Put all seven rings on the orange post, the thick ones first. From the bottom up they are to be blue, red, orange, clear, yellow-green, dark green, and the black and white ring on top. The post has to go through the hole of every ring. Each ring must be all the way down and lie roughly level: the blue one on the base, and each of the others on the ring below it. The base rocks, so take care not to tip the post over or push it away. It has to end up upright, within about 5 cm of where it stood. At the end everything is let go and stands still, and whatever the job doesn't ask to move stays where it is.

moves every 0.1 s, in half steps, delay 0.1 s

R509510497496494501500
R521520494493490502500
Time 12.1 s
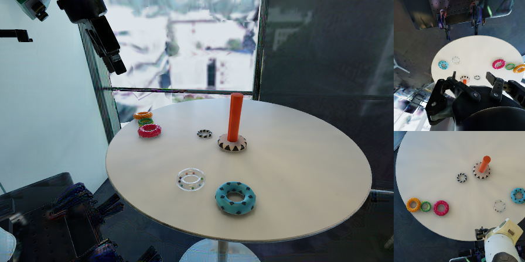C527 R455529368528596503449512585088e355446281

R546544490484476503500
R571564484477464505500
R598590478470452509500
R616608475465444511500
R626618475461440515500
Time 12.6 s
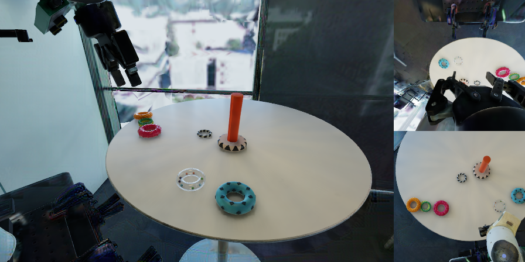C527 R463538365527596497435520573088e363441287

R632620478460438518500
R634620484461436521500
R638620485461436523500
R640622485463436523500
R640624484464436526500
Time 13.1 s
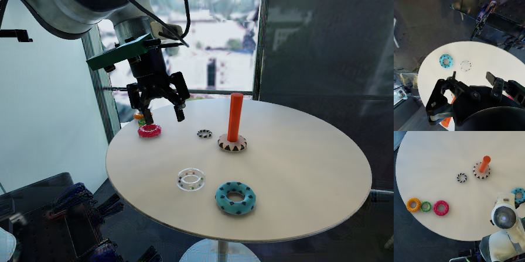C527 R482559358521596482411526536088e391433306

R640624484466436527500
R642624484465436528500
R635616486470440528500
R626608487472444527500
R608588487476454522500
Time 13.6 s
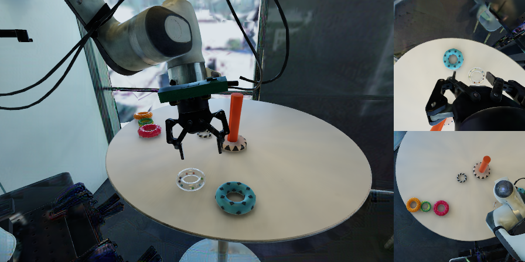C527 R503580354514594469401513495088e421440321

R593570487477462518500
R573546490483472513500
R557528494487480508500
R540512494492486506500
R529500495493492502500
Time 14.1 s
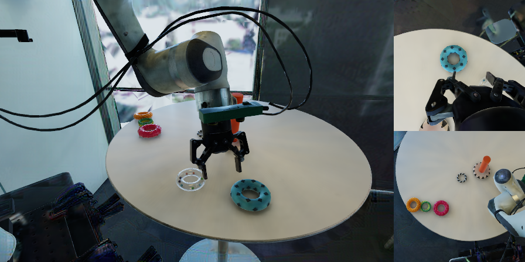C527 R515593352511592463403501475088e437450328

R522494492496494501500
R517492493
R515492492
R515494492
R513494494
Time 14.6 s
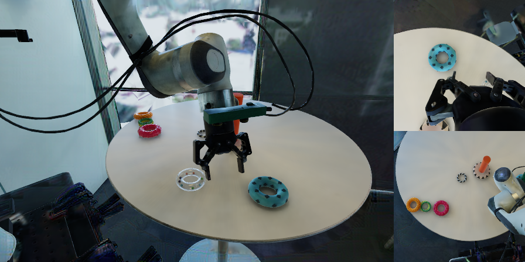C527 R516593352511592462404500473088e438451329

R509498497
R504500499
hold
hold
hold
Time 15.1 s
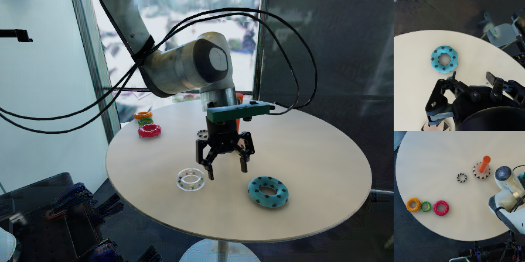C527 R518592352511591461404500472088e439451329

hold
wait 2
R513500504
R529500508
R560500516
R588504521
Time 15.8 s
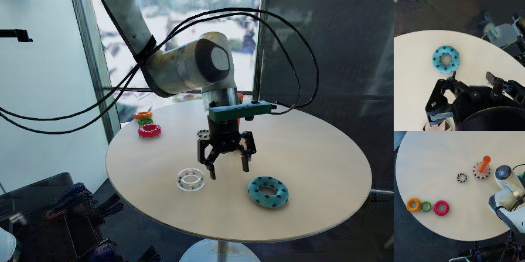C527 R520592352512591461404500472088e440452329

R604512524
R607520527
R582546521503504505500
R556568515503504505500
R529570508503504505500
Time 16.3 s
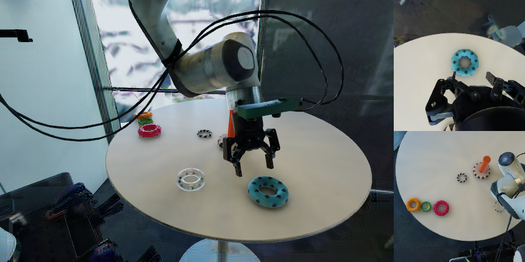C527 R537593354513591460404501471088e448460331

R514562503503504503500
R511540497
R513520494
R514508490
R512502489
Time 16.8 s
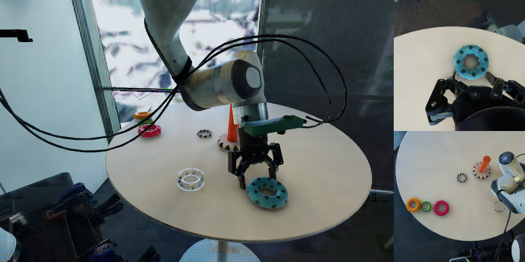C527 R539602353511590459404499472088e453467333

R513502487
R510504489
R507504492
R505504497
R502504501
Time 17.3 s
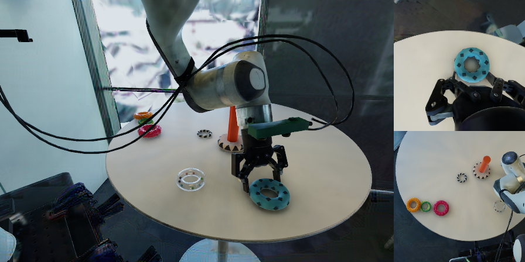C527 R541602350511591459404499473088e454467332

R501504504
R501504504
R501504504
R499504502
R497502501
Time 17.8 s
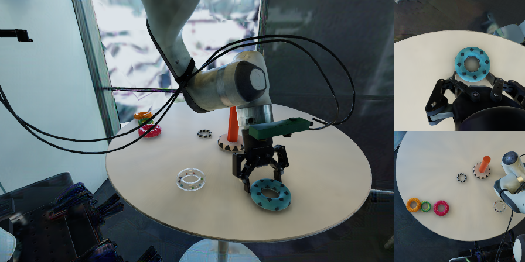C527 R542602350512591460404500472088e454467332

R496502501
R493500502
R495498503
R495498503
R497496501
